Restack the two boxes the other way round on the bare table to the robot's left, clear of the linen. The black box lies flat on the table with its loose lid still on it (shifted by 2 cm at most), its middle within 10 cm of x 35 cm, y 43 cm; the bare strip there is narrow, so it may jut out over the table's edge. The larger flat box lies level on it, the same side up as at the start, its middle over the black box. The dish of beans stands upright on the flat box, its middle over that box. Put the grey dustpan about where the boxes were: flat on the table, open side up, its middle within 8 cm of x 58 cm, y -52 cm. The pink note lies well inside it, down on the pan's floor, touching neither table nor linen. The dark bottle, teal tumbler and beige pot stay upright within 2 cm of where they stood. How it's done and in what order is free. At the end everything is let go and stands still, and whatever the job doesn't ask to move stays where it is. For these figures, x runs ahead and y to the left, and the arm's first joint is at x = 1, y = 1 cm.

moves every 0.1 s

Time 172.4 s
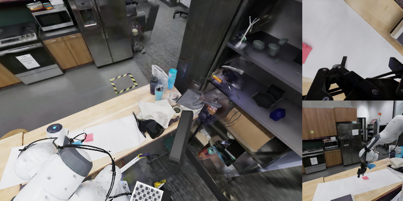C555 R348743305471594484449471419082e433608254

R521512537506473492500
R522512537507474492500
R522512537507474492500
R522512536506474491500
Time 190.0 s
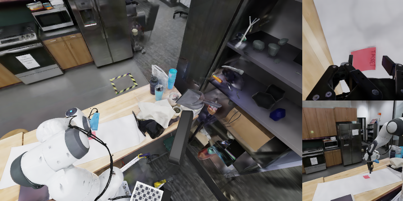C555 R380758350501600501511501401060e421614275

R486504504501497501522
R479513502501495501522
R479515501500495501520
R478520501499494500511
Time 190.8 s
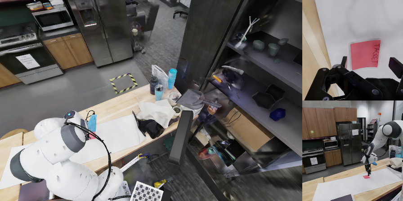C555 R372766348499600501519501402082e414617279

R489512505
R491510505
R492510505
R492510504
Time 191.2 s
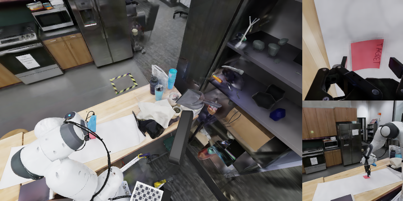C555 R371769348500600501520501402082e412619281

R492510504
R492507504
R493504504
R494501504
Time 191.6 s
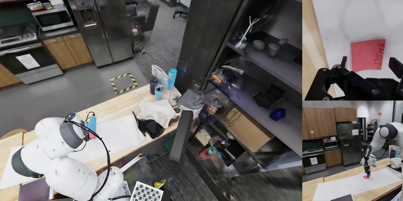C555 R371771348500600501520501402082e410620283

R494500504
R494499504
R495500504
R496500503
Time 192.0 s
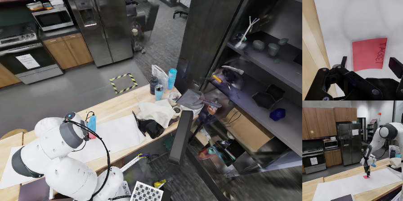C555 R370771349499600501520501402082e410621283

R497501502
hold
hold
hold
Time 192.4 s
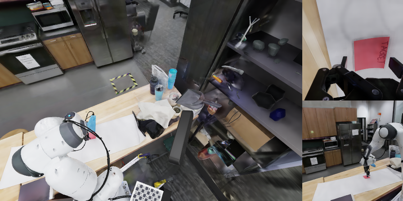C555 R369772350499600501520502402082e410621283

hold
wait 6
R502502497499498499500
R502505495499497499500
R502506494499498499500
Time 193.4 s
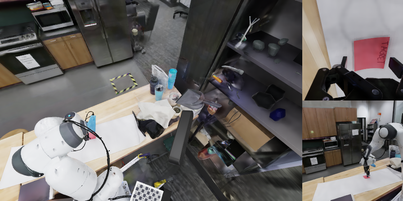C555 R369772349499600501521501402082e409621284

R503508493498498499500
R503509493
R503509494499498499500
R503509495
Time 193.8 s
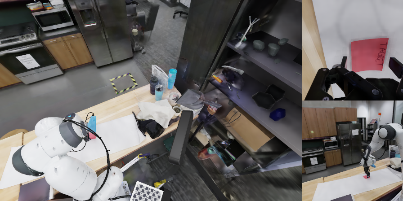C555 R369774348500600500523500403082e409622284

R502510497
R501508498
R501506500
R500503501
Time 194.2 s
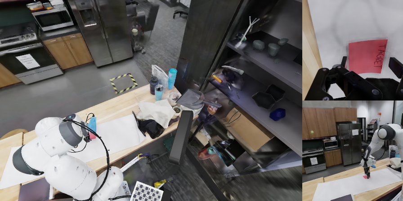C555 R370776347501600499524499403082e408623285

R500502502
R500501502
R500501502
hold
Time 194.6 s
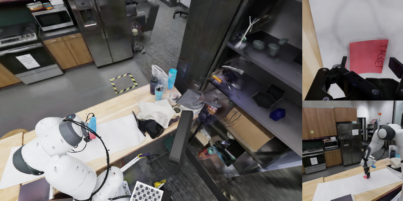C555 R370776347501600500524499403082e408623285

hold
hold
hold
hold
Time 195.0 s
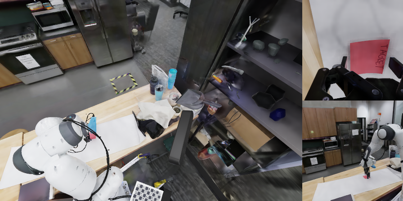C555 R370776347501600500524500403082e407623285

hold
hold
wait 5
R500502499
R500505500
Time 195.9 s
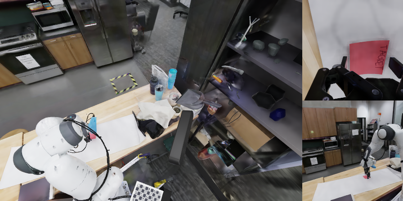C555 R370777347501600500524500403082e408623286

R500508500
R500510500
R500509501
R499507501
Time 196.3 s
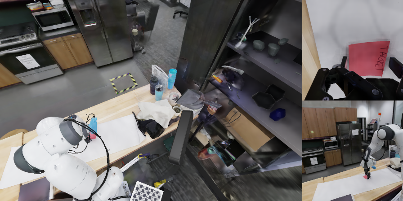C555 R370778347501600500524500403082e407624286

R499505501
R499503502
R498503502499500500478
R499503502499500500478
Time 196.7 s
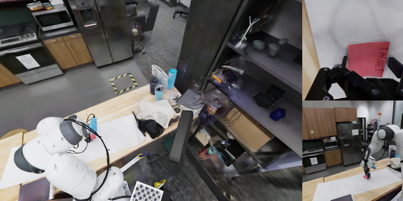C555 R370779347501600500524500403075e407624286

R499503502500500500480
R498502502500500500489
R498502502500500500491
R498502502500500500491
R499502502500500500491
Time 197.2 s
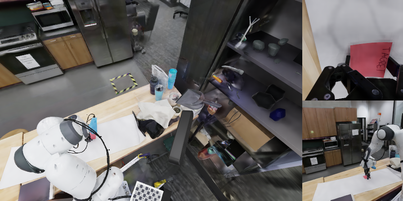C555 R370779347500600500524500403070e407624287

R499502501
R499502500
R500502500
R500502500
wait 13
R501494500
R501487500
R501479501
R502472500
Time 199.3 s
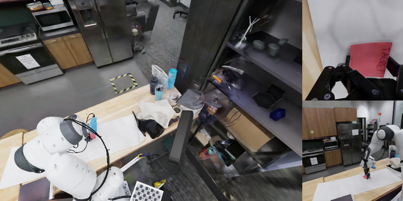C555 R369778348500600500524500403070e407624287

R503473499
R505475497
R506480495
R506483494
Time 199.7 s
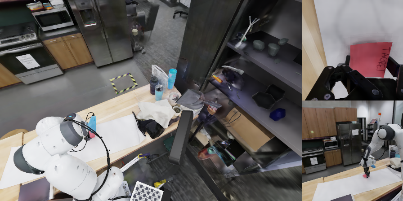C555 R369775349499600501524501403070e408623285

R506485494
R506486494
R506486495
R504489495
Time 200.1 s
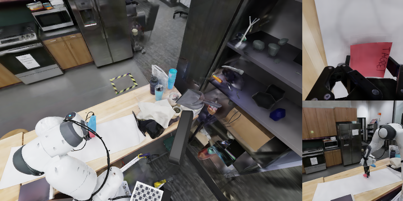C555 R370773349500600500524500403070e409622284

R503493495
R502498495
R501501497
R500503500
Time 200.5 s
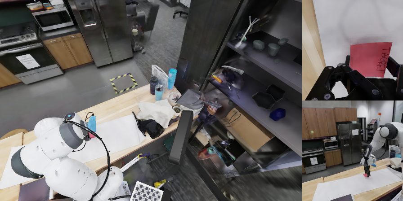C555 R370771347500600499525499403070e411620282

R499503502
R499502503
R499502503
R499502503
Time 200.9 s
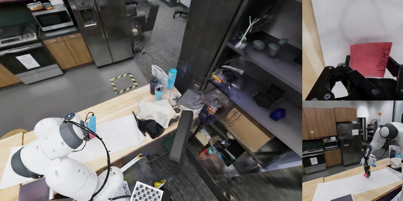C555 R371771347500600499524499403070e411620282

R498502503
R498502503
R498502503
R498502503
R509486507
R520470511
R533457515501503500490
R543448514500505500490
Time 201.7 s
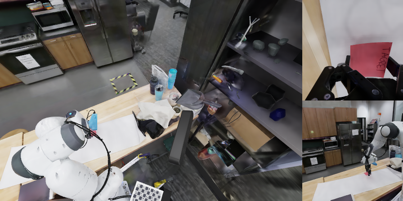C555 R375766352501600502522501403070e414618281

R548452510500509500490
R550460505501512500490
R548470500501513499490
R547477498502514499490
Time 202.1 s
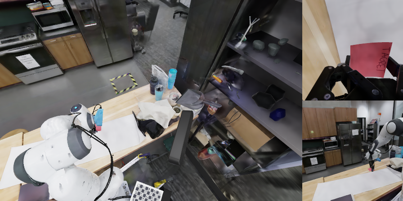C555 R389755358503600505511504401070e423614276

R547480498502515499490
R548481500502516499490
R535485498501512500490
R535485498501512500490
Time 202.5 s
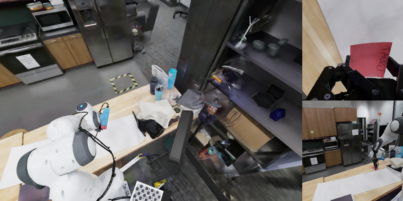C555 R401752361505600508497508400070e428612273

R537485499502514500490
R543484501502516499490
R534486499502512500490
R536485499502512500490
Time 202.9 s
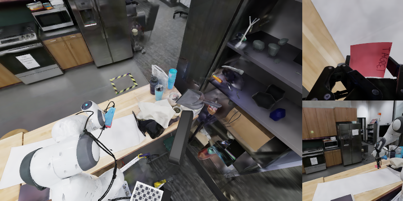C555 R412749364508599510484511402070e432611271

R537484499502513500490
R543483501502515500490
R534486499501512500490
R535486499502512500490
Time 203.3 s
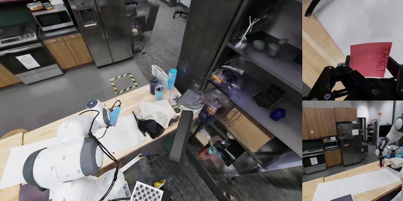C555 R422745367510599513471515405070e436610269

R537485500502514500490
R542484502502516499490
R533487499501512500490
R535486501502512499490
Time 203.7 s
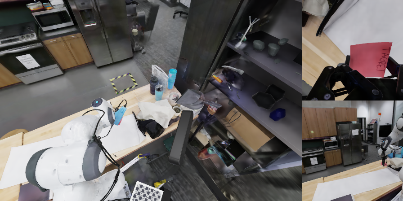C555 R433743370512598515459518411070e438610268

R536484503502513499490
R542483506503516499490
R534485504502512499490
R536484505502512499490
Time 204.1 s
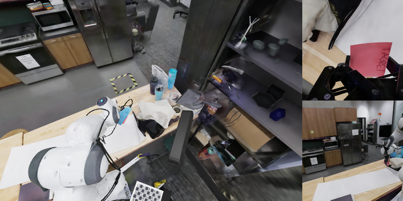C555 R443740372515597517447522418070e441609267

R538484506502513499490
R543483508502516498490
R534486505501512499490
R535486506501513498490
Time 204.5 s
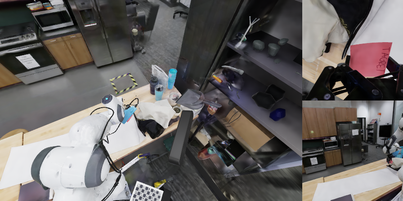C555 R454736375518597518437526426070e442609266

R537486507501514498490
R544484509502516498490
R535488507501512498490
R538489508501512498490
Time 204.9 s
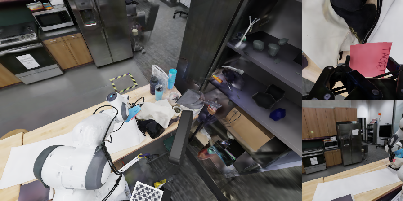C555 R464732378521596519428528436070e443609266

R539490509501514498490
R545489511501516497490
R536492508500512498490
R537491509501513497490
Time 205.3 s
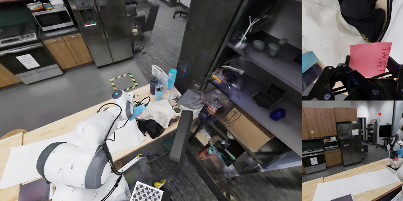C555 R474729381525595519421531447070e444610268

R539491510501514498490
R545489512501516498490
R536492509500512498490
R537492510501513498490
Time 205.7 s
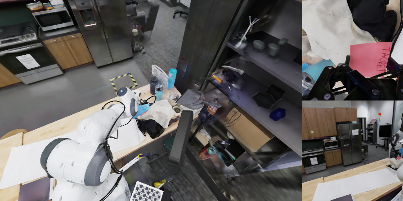C555 R485726384529594519416535459070e444611271

R537492511501514499490
R543490512501516499490
R534493510500512499490
R535493511501512499490
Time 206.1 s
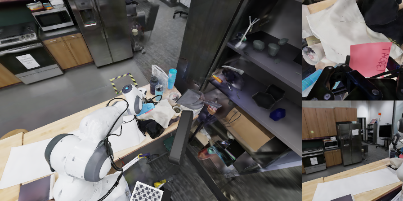C555 R496722387534592518412538471070e443612274

R536494512501513500490
R542493514502514500490
R534495511501511500490
R536495512501511500490
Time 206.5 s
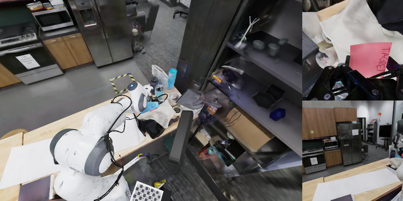C555 R507720390537591517410540482070e443613279

R536495513501511500490
R542494515502512500490
R534496512501510500490
R536496513501509500490
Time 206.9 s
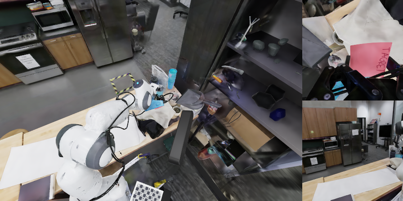C555 R517717394540590517409542492070e443616285

R537496515501509499490
R543495517502510499490
R535497514501508500490
R537498515501507500490
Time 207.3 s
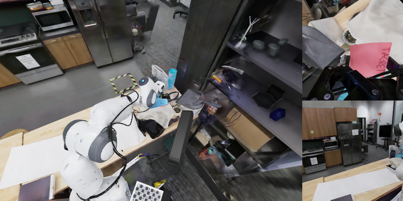C555 R528715397544588517410544501070e444619291

R538498516501507500490
R543497518502507499490
R535499516501505500490
R537500517501504500490
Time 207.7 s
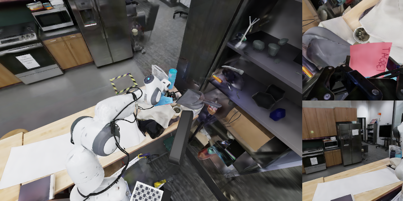C555 R539713401547587517412546510070e446623297

R538500519501503500490
R543499521501503500490
R536500518
R537500518501502500490
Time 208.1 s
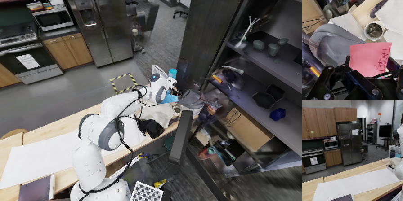C555 R551711405550585517414548515070e449629303

R538500520501503500490
R540499521502503500490
R535501519e526525517
R532502518501501501490e526525515
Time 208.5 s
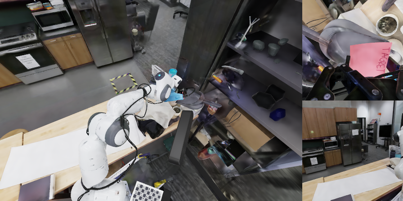C555 R562710409554583517416550520070e454634308

R528502516501501502490
R525501514501502502490
R521501513
R517502512501501502490
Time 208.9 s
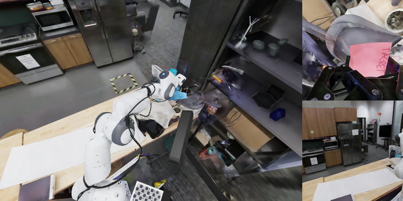C555 R569709412556581517417552523070e459639310

R513503511
R511504509501501503490
R509504508501501504490
R509504508501501504490
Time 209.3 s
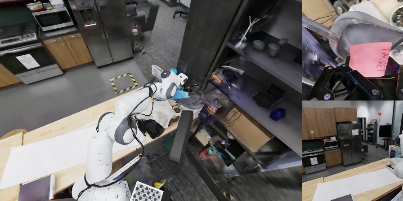C555 R573709413557581517418552524070e461642312

R509503507501501503490
R507504506501500503490
R504505505501500504490
R501505504500500504490
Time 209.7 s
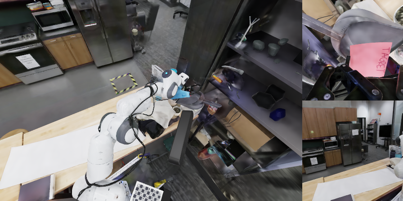C555 R575708414557580518419553525070e462644313

R500505504500500504490
R499505503500500504490
R499505503500500504490
R500504502500500504490
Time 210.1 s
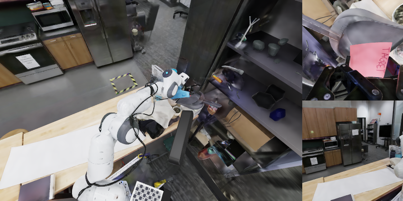C555 R575709415556581517418551526070e463645313

R501502501
hold
hold
hold
